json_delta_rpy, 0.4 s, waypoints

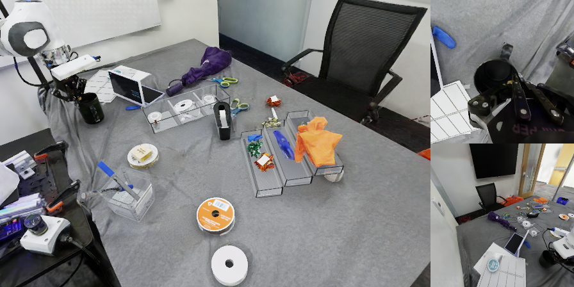R 302 219 101, -2 -2 -100, -94 -34 3, 5. Camera 284 -741 613, 39 62 -68, 82 -58 -5

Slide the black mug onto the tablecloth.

{"arm": {"position": {"x": 0.7, "y": 4.1, "z": -6.7}, "rotation": {"roll": 1.2, "pitch": -0.9, "yaw": 0.0}, "grip": 0.00}}
